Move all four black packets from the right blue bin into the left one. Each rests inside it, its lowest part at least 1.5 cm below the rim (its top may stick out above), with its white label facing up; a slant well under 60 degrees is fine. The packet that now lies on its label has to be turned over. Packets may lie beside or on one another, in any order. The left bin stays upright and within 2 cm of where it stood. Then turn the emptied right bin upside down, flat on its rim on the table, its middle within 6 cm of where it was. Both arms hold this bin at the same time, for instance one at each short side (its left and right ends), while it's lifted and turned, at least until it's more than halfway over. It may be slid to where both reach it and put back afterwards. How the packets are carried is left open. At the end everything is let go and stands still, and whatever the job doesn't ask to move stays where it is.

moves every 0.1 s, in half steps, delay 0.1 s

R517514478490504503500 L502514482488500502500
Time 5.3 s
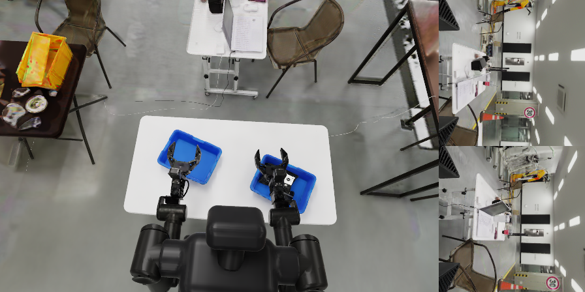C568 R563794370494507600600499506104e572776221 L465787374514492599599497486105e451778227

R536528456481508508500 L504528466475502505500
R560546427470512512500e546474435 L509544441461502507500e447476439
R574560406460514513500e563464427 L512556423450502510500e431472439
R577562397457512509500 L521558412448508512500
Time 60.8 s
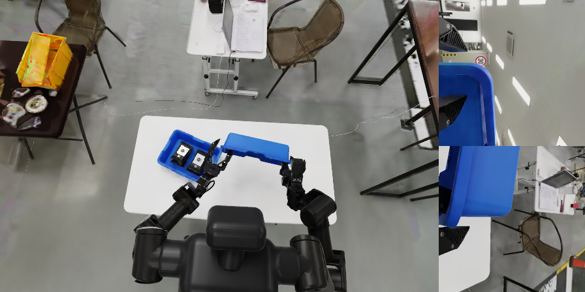C568 R582784349512557581599493491017e599770227 L511776366545456578588508454060e437777262

L496504501
L498504502
L488512482
L478520463
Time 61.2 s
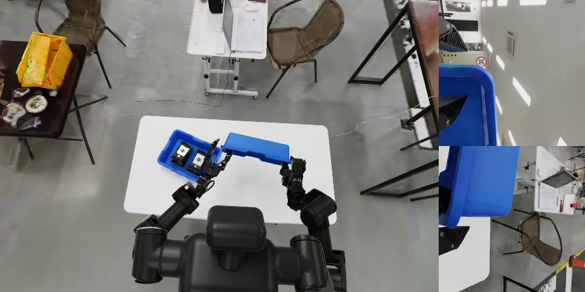C568 R582784349512557581599493491017e599770227 L510777366544456578589508454060e436777261

L453536444500500502540
L432540433500502502540
R519518490504504499490 L410540446498500502536
R539536481508508497490 L398530463498500502518
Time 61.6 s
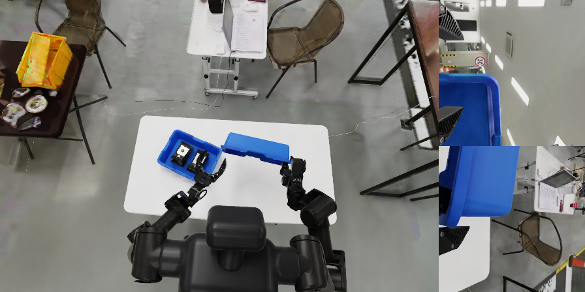C568 R583784349513555582599493490017e599769225 L499782355545456578588508454092e430776256

R554574458507512495490 L416518479500500502506
R563594449507514495490 L439514488
R568606442507514495490 L472506495
R568604442507514495490 L494504497
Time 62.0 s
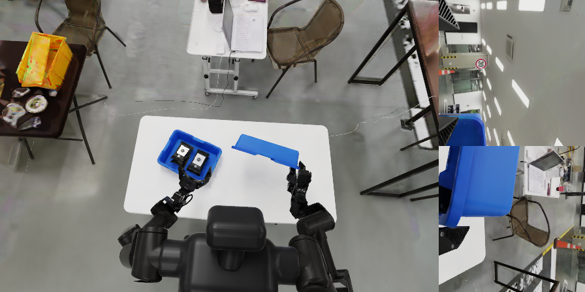C568 R596793345523545586597491479017e600763209 L483785351544456578589508455105e423774253

R568604442507514495490 L504502499
R569600446509514495490
R569600448509516495490
R570600452511516495490
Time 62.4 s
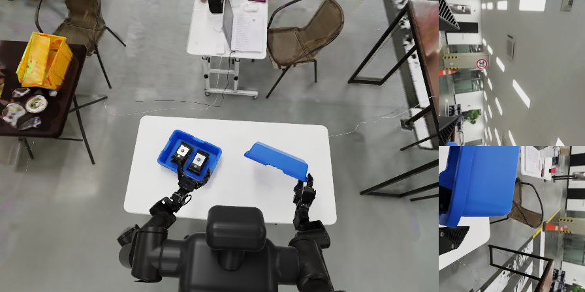C568 R610811336534535587594488469017e595760199 L483786351544456578589509455105e423774253

R568596456511514495490
R570594458511516495490
R555576466508514497490
R539562477506510497490
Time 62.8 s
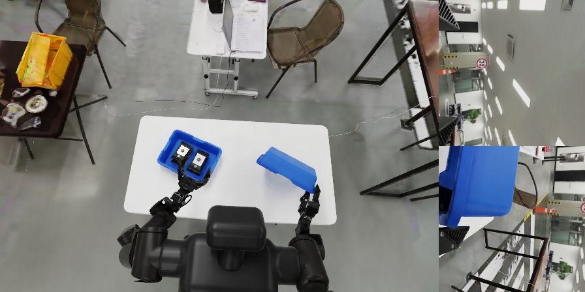C568 R625829327544526586590488458017e588765202 L483786351545457578588509454105e423774253

R519530492504504499490e505512525
R504512499e513502512
R498496504
hold
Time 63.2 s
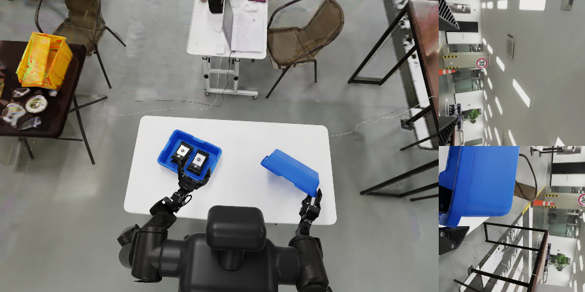C568 R629834325547524585588488454017e587768206 L483786351545456578588509454105e423774253

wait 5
R501518504504500499490
R503536506508498499490
R499542506
R499530506
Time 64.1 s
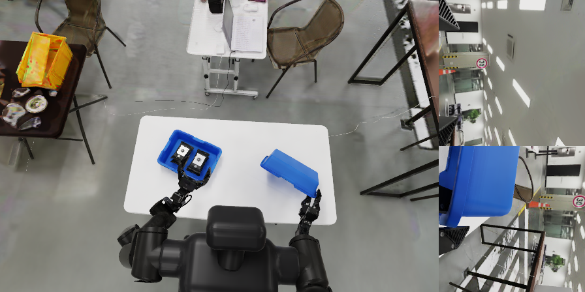C568 R629838325546521586589489455017e586770210 L483786351545456578588509454105e423774253

R499514506502500500520e509504521
R498506504500500500520e513500512
R498504504498498500516
R498506500498500500506
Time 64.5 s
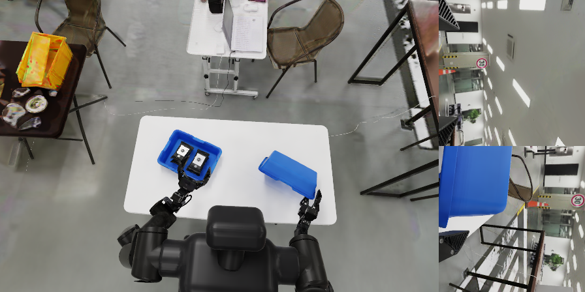C568 R629840326546520586589490455031e586771214 L483786351545456578588509454105e423774253

R498506498
R498506498
R498504498
R490514485499498508526
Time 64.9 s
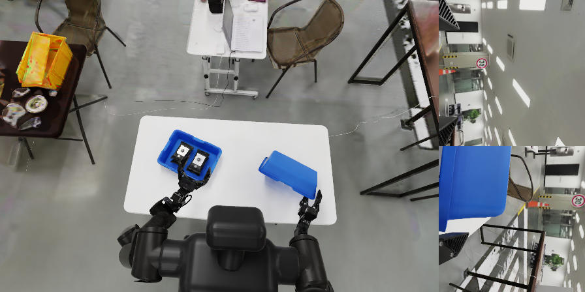C568 R629841326546520586589490455034e586771214 L483786351545456578588509454105e423774253

R479524471498498518526
R472536464494498519540
R470542468492496515540e506492485
R467554474491498511540e504500502
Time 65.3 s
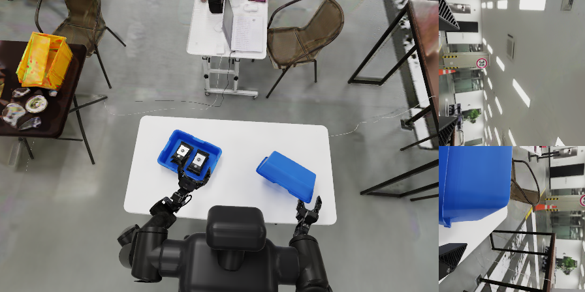C568 R625846321543527586590498456071e585770211 L483786351545456578588509454105e423774253

R466564482487498506526
R464566483487500506513
R464564483489500507500
R462564479491500505500
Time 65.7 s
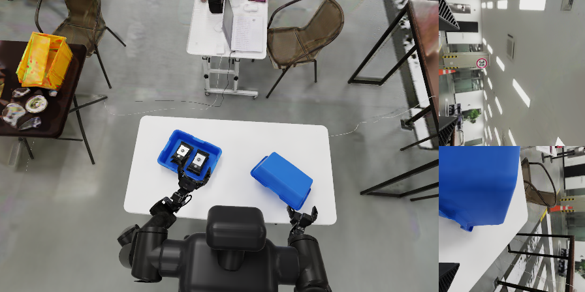C568 R619859316541537584590500457104e584772213 L483786351545456578588509454105e423774253

R464560479491500505500
R472552484493500505500e490512533
R481540490e493512539
R487538494496498500500
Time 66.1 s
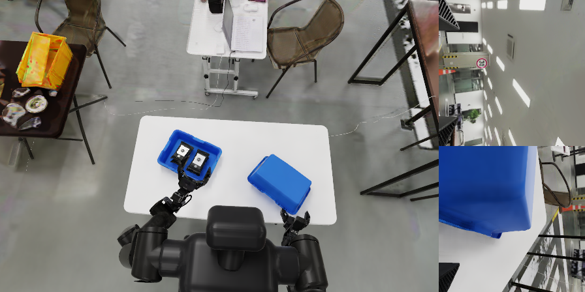C568 R613870311540542582590501456104e579775219 L483786351545456578588509454105e423774253

R488538497
R492520501
R498508504
R501498504
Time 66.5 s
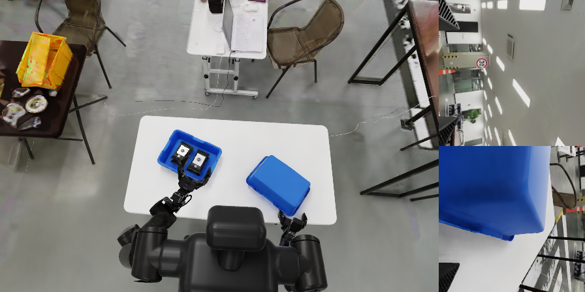C568 R611876310539544581590500457104e576777226 L483786351545456578588509454105e423774253

hold
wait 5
R492500483
R484500468
R479504455
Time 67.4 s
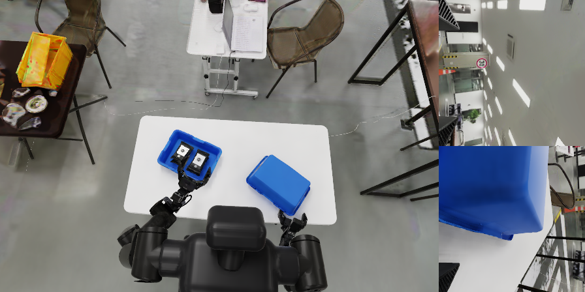C568 R610875309539543581590500457104e576777226 L483786351545456578588509454105e423774253

R476504453
R476502453
R476500453e508492469
R480474463494500503500e555464418
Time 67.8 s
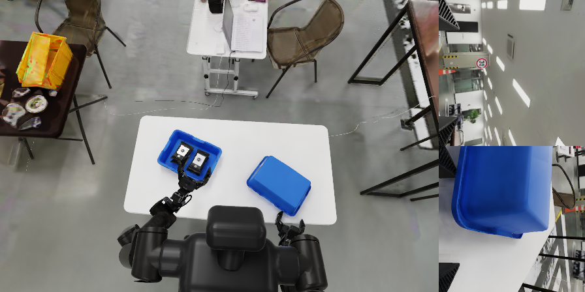C568 R606876300540543581590500456104e576775220 L483786351545456578588509454105e423774253

R481450475487494504500
R489416474485496508500e610412379
R487430472487496506500
R485410476485494508500
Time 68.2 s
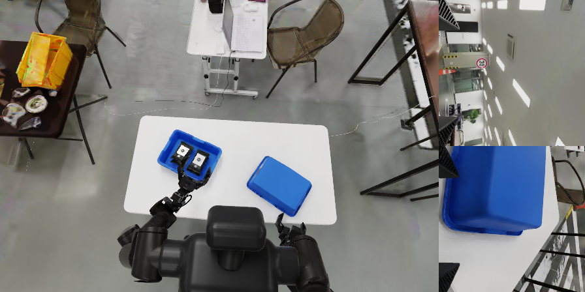C568 R604865296539551577589500455104e590764203 L483786351545456578588509454105e423774253

R491414477481498510500
R492412487485496508500
R494456487492496503500
R497486494
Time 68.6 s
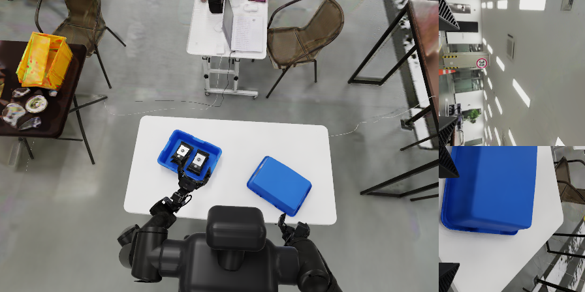C568 R602850293535561571590501456104e605750195 L483786351545456578588509454105e423774253

R499504494
hold
hold
hold
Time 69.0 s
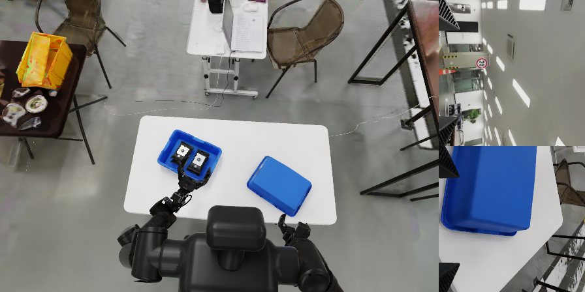C568 R602849292534561571590500457104e606749195 L483786351545456578588509454105e423774253

hold
hold
hold
hold
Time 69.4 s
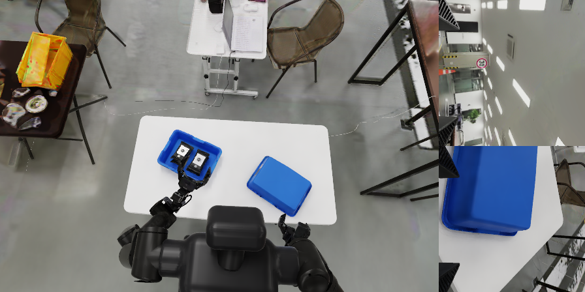C568 R602849292534562571590500457104e606749195 L483786351545456578588509454105e423774253

hold
hold
hold
hold
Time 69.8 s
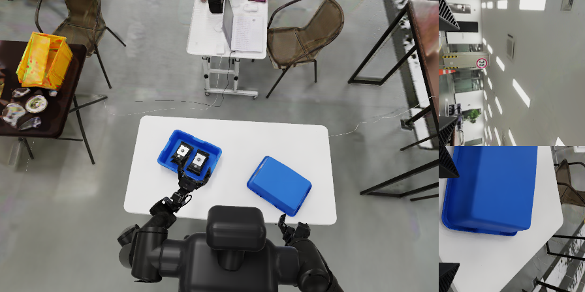C568 R602849292534562571590500457104e606749195 L483786351545456578588509454105e423774253

hold
hold
hold
hold
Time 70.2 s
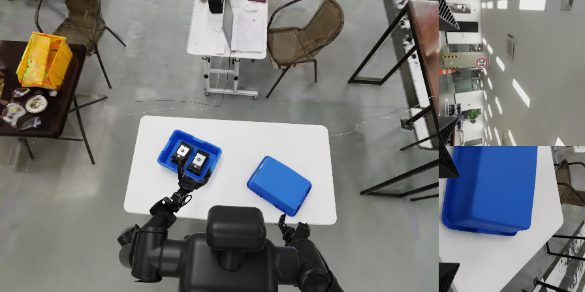C568 R602849292534562571590500457104e606749195 L483786351545456578588509454105e423774253

done
